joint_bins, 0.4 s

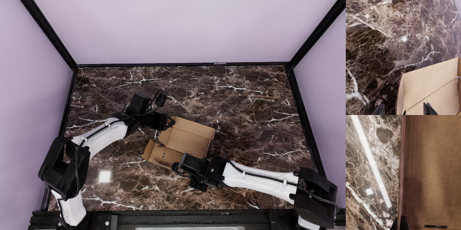R joints 70 114 77 -42 0 -4, 164 -26 34, 6 18 -98, 94 -35 -1, 3. L joints -29 116 75 -9 33 -20, 387 76 87, 19 -74 -65, -43 -66 62, 39. Camera 40 58 908, 42 0 -91, -1 -100 -1

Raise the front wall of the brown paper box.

128 128 128 128 128 128 5 117 124 135 109 94 132 54
